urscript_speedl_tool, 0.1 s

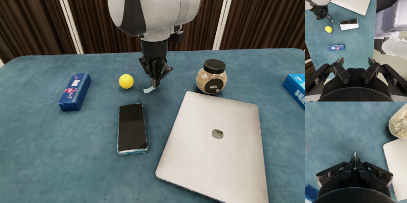R 1 323 459, 1 100 0, 72 -1 -70, 2. L -261 42 234, -3 100 0, -5 0 -100, 85. Camera 352, -2 67 74, 100 3 0

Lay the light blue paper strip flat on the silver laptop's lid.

speedl(in_tool([0.002, -0.001, -0.005, 0.00, 0.00, 0.00]), a=5) # right
rq_move(254) # right
speedl(in_tool([0.000, 0.000, 0.000, 0.00, 0.00, 0.00]), a=5) # left
rq_move(0) # left
